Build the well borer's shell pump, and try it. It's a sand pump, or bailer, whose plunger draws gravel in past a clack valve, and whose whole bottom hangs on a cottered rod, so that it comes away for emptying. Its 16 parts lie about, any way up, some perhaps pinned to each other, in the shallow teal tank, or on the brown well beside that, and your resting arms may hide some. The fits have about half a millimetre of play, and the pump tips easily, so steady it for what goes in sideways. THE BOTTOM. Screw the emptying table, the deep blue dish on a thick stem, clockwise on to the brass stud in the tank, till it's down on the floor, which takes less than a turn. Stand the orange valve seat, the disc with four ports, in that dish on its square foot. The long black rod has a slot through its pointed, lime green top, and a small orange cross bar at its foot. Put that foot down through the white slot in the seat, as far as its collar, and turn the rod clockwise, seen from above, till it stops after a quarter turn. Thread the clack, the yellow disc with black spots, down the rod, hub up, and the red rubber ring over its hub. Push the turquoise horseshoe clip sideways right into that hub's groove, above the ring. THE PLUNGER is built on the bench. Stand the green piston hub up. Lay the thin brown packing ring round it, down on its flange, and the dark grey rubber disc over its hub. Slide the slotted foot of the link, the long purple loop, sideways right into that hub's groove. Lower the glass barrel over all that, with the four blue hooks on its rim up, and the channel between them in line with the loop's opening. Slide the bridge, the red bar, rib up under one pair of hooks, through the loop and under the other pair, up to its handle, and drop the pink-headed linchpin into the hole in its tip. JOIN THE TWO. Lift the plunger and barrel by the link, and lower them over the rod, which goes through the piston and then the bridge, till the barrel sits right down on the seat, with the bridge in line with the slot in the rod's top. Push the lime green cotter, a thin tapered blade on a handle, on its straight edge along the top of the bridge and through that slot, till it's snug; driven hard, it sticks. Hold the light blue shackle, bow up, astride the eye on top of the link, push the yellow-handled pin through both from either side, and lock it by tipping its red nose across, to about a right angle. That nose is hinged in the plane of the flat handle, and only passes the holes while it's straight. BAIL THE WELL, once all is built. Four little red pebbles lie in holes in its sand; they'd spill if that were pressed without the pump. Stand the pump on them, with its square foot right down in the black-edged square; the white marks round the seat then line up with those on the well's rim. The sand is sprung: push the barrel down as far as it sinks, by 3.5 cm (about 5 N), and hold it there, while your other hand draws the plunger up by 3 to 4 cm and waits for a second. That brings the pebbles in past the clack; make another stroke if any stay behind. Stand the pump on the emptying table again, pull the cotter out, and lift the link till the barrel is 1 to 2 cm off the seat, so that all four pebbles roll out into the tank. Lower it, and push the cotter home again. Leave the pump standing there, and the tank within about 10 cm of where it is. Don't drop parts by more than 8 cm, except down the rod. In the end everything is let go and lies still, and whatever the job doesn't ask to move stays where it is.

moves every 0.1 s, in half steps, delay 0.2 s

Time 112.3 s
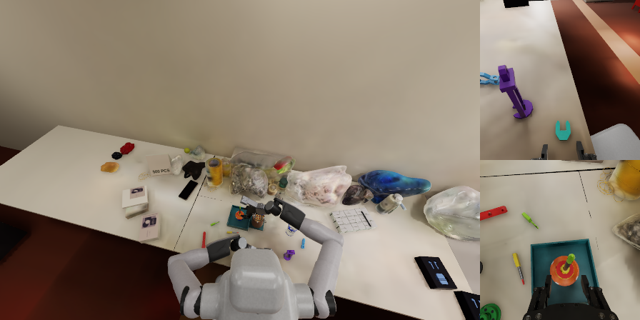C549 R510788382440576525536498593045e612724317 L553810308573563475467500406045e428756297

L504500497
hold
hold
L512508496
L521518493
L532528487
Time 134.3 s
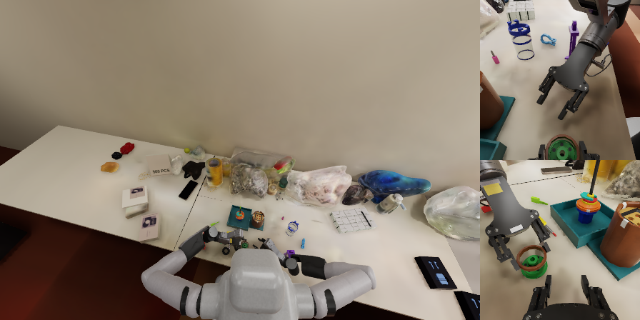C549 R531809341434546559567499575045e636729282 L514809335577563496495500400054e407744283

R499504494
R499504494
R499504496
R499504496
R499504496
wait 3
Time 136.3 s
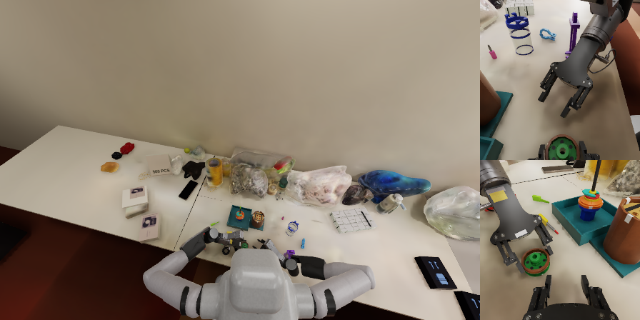C549 R531810340434547559566500575045e636730282 L514814335577564496495500400054e408746283

hold
hold
hold
L500500500500500500514
L500500500500500500510
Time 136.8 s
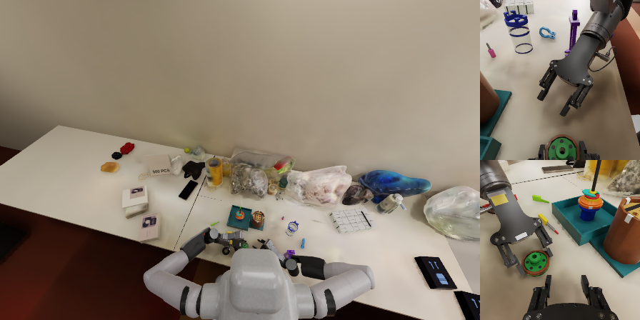C549 R531810340434547559566500575045e636730282 L514815335577564496495500400054e409746283

L500500500500500500506
hold
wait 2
L488490502
L476480502
L458464505
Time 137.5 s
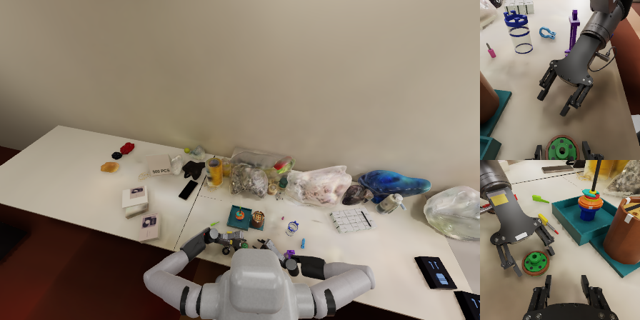C549 R531810340434547559566500575045e636730282 L514815335577564496495499400064e407745282

L448454504
L464468506
L488488504
L500496500
hold
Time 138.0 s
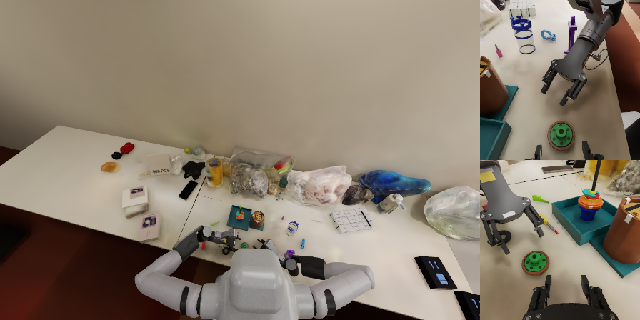C549 R531810340434547559566500575045e636730282 L506809336577564496496500400064e402739280

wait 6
L483500497
L466502493500498500500
L443506487
L430508483500496502500
L441508487
L445508487498496502500
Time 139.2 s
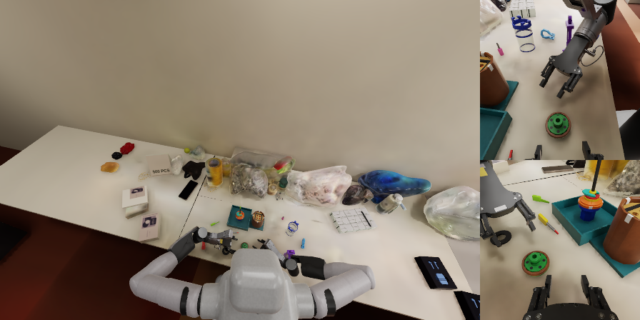C549 R531810340434547559566500575045e636730282 L496808334577564498497501400064e399735276

L445506487
L443508487
L465508494
L471508495498496500500
L472504492
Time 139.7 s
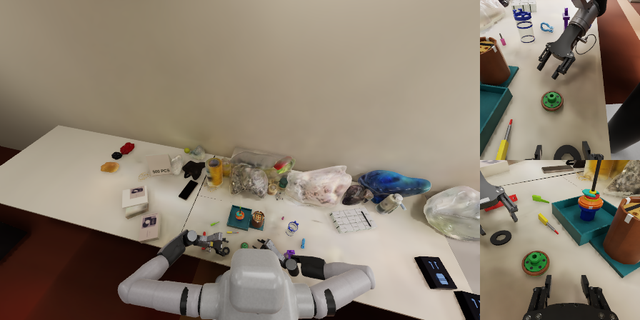C549 R531810340434547559566500575045e636730282 L484809331577564499498500400064e395728271

L468506493
L475506496
L479506497
L481506497
L483504497
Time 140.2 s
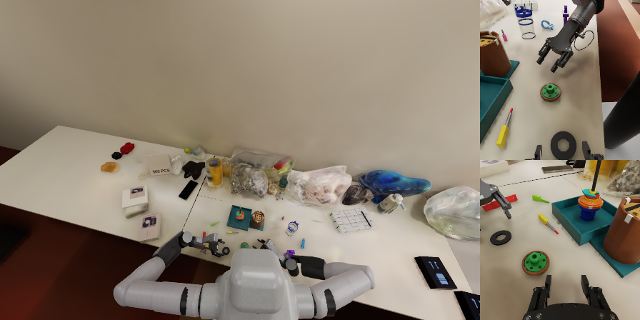C549 R531810340434547559566500575045e636730282 L479809330577564499499500400064e394725269

L483504495
L483504495
L488504498
L494504499
L498504500
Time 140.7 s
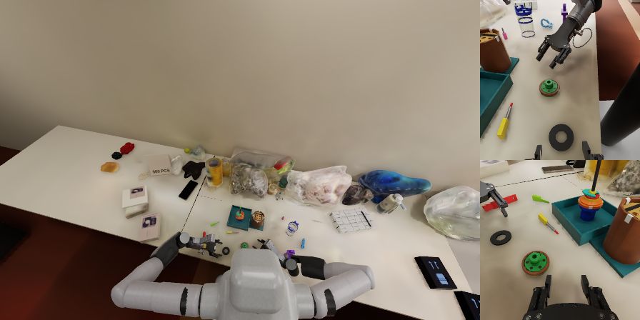C549 R531810340434547559566500575045e636730282 L475809329577564499499500400064e393723269

L498504500
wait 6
L510508500
L520518499
L532528499
L540534498500498500500
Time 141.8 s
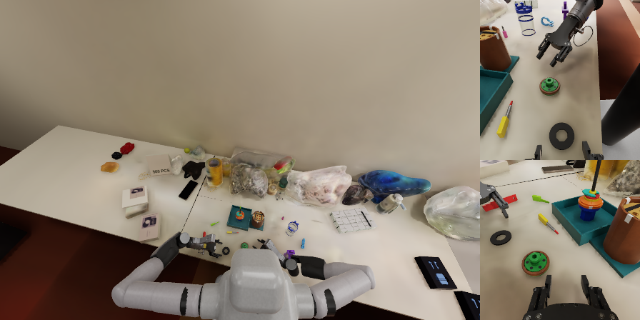C549 R531810340434547559566500575045e636730282 L477811329577564500500500400064e394725269

L534526499
L524518496
L510508500500500500479
L504502499500500500479
L500502500500500500487
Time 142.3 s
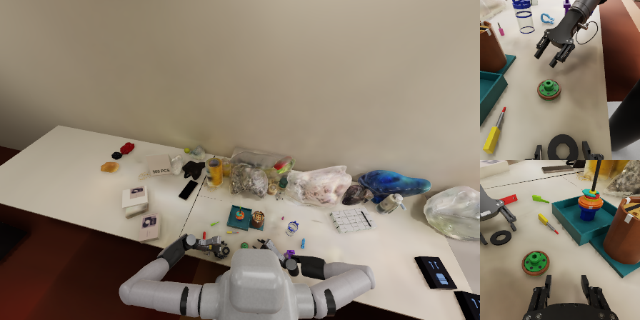C549 R531810340434547559566500575045e636730282 L484817329577564500500500400056e396731271

L500502500500500500494
L500502500500500500494
L500502500500500500495
L500486500500500500505
L500470500
L500444500
L498430502
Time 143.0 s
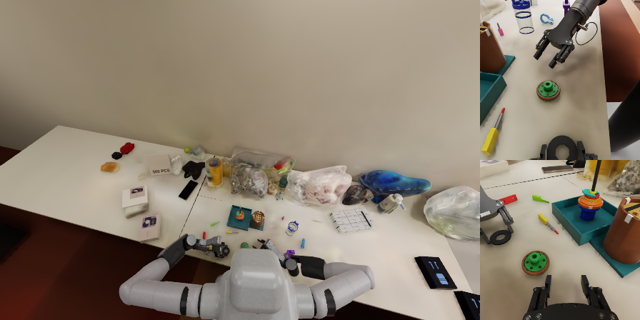C549 R531810340434547559566500575045e636730282 L484815329577564500500500400048e395729271

L498452502
L498482502
hold
hold
hold
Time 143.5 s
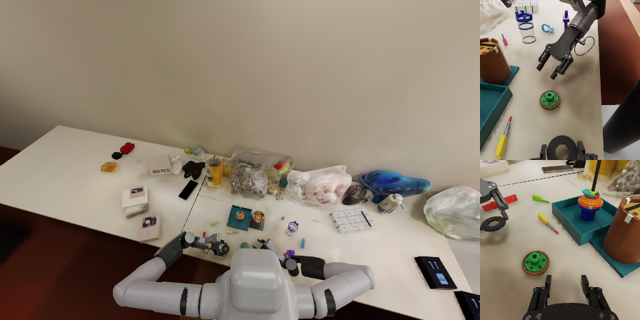C549 R531810340434547559566500575045e636730282 L484806329577564500500500400048e394725270

L509492505500502502500
L518486511502506502500
L545484515504508499500
L565488516
L560488511502504500500
L562490508500504500500
L568494509500504500500
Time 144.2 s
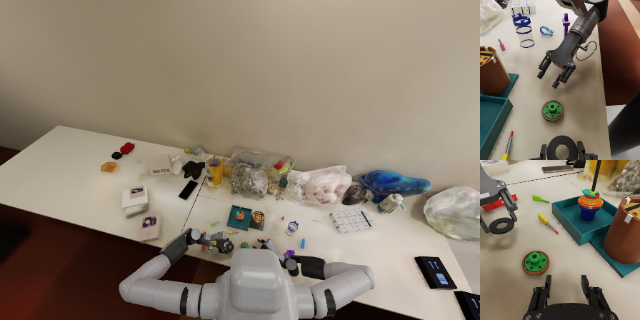C549 R531810340434547559566500575045e636730282 L493804332576565498496501400048e397730274

L574492508500506498500
L552494506
L540500508
L534506509498498498500
L535506506
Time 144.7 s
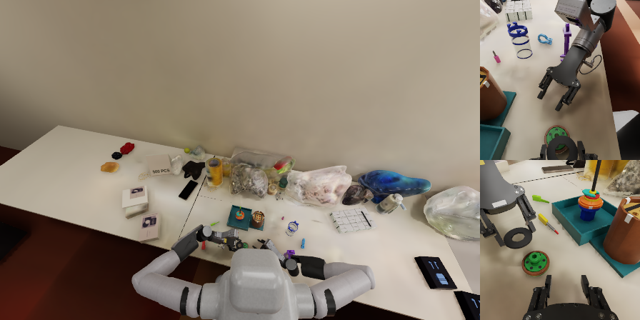C549 R531810340434547559566500575045e636730282 L507803334575566496494501400048e402738280

L527506506
L523504504500498500500
L515502504
L508508501
L504512499
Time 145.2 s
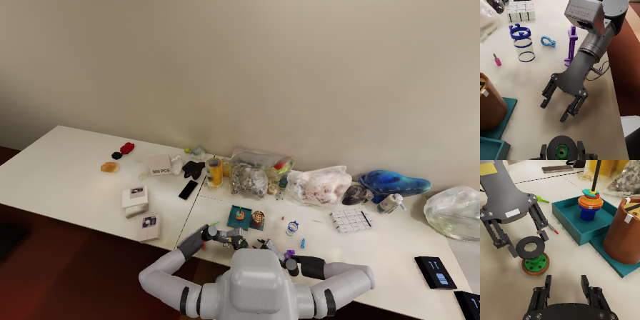C549 R531810340434547559566500575045e636730282 L513804335576565496496499400048e405742283

L502516500
L502516498
L502514498
L502508500
L500504500
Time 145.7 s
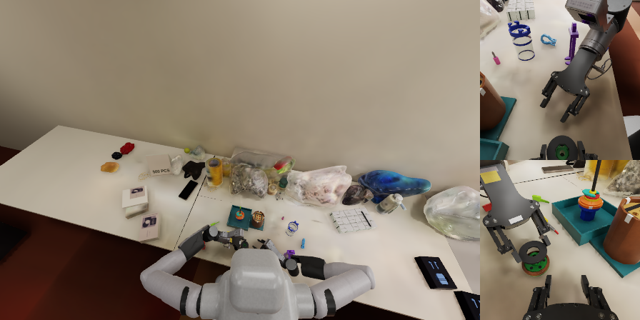C549 R531810340434547559566500575045e636730282 L514807335576565496496500400048e406743283

hold
hold
L500506498500500498500
L500510498499500496500
L500512498
L502510500
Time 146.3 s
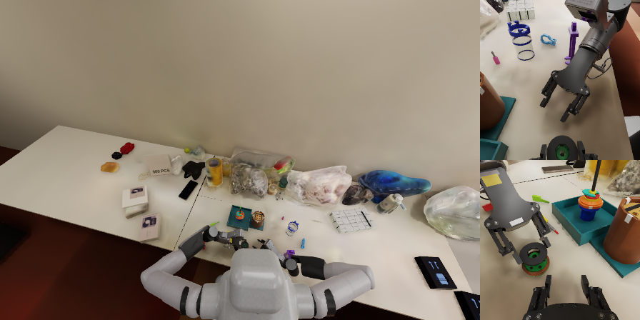C549 R531810340434547559566500575045e636730282 L514808335577564496495500400048e407744283

L502510500
L500512500
L500508498
L500504498
hold
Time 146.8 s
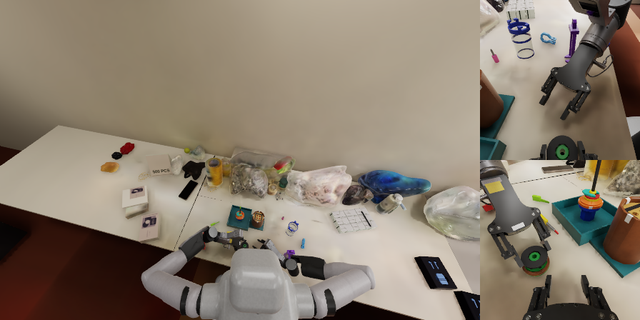C549 R531810340434547559566500575045e636730282 L514811335577564496495500400048e407745283

hold
L500502500500500500514
L500502500500500500510
L502502500500500500506
hold
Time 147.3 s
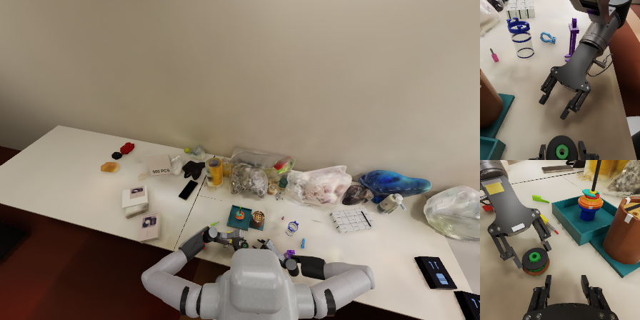C549 R531810340434547559566500575045e636730282 L514811335577564496496500400059e407745282

hold
hold
L488490500
L476480502
L458464505
L448454504
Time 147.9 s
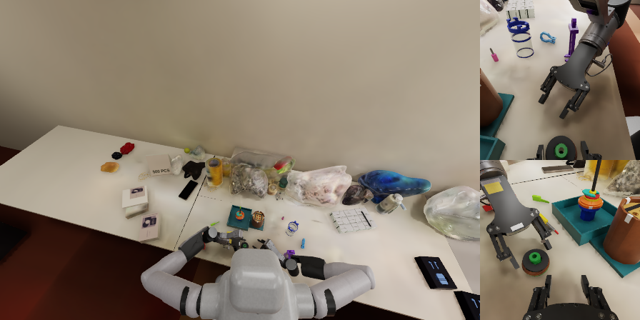C549 R531810340434547559566500575045e636730282 L512810335577564496496499400058e406743282

L464470506
L488488504
L502496500
hold
hold
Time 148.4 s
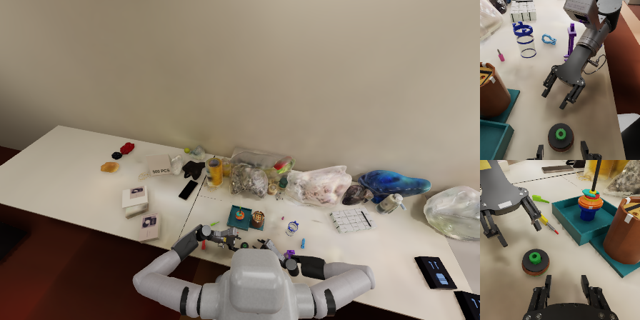C549 R531810340434547559566500575045e636729281 L505804335577564496496499400058e402739280

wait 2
R514482498500502498500 L520492497499500496463
R527464494501502496500 L541488491499500492463
R542448495503504495500 L561484486500500488475
R548444494503504493500 L566484483500500488493
R550442494503504493500 L570486481498500488500
R555446503503504495500 L570484481498500488500
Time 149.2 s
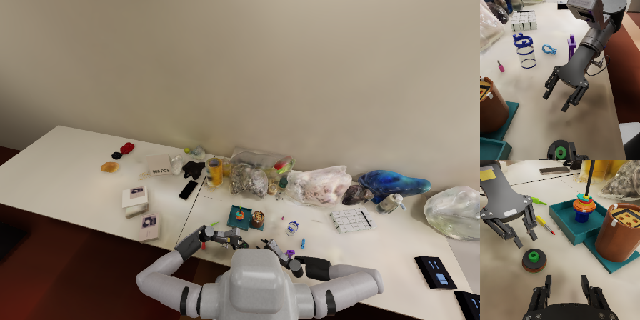C549 R538802337437549560568498574045e640721275 L515801334581558497496500400022e405742281

R562452508503502493500 L570484481498500486500
R567454512501504494500 L570484481500500486500
R568464519501504496500 L570484481500500488500
R571474527501504496500 L570484481498500488500
R574480531499504494500 L570484481498500488500
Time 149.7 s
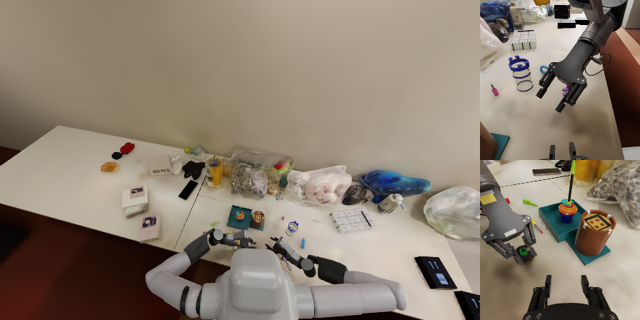C549 R552791338439551561569495572045e644707263 L533797330587549497497500400021e412750283

R574482533499504494500 L568486483498500488500
R574484535499504494500 L568486483498500488500
R574486535 L568488483498498488500
R546490523 L541494487499500492500e527524494
R548492523499502496500 L541494487499500492500
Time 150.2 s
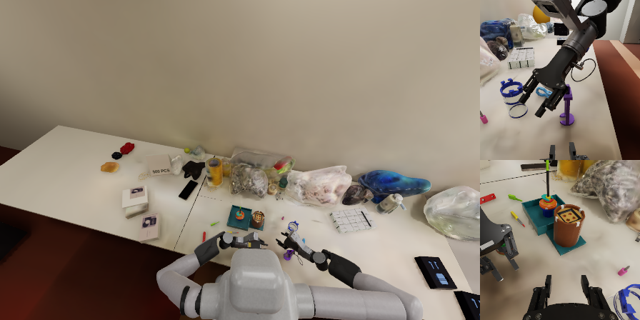C549 R569788345442554561570494571045e644699255 L550792327592539498498500400021e420757284

R557490525 L555488491500498490500
R577486536499504494500 L568484483500500488500
R574486535499504494500 L568486483498500488500
R572484535 L568486483498500488500
R574488535499504496500e499490504 L568486483498500488500
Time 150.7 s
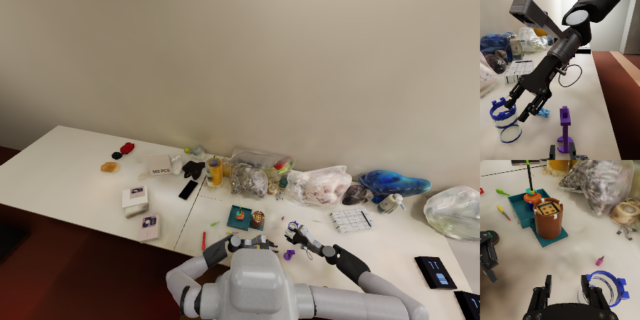C549 R583786350444557560570494571045e643697253 L564788324595531498498500400021e429763284

R574486535497504494500e499490506 L541494489499500492500
R571492527495502495500 L513500494
R572492529 L500504500
R572496531497502496500
R570502533
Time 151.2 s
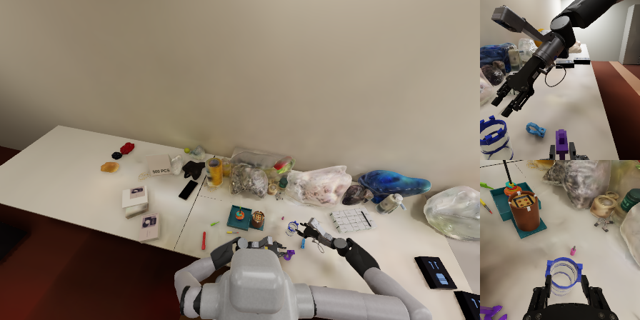C549 R601784357447561559571494570045e643697254 L572786322597525498498500400021e436767285

R568504534500504498500
R564520530498502498500
R557534527
R553542526496500501500
R545556517494500501500
